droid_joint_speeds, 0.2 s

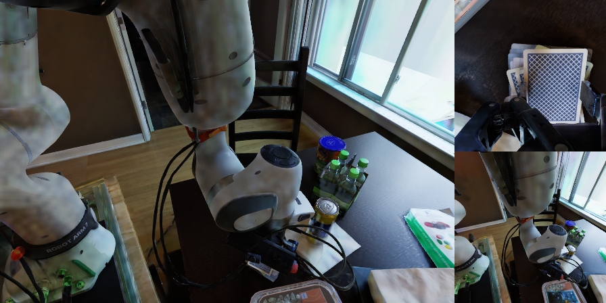R joints -39 30 7 -143 -24 173 -37, 388 -202 21, 0 1 -100, -48 88 1, 60. Camera 155 -425 624, 39 67 -63, 85 -53 -3

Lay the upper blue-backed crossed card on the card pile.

[-0.08, -0.13, 0.09, -0.05, 0.04, -0.08, -0.04, 0.15]
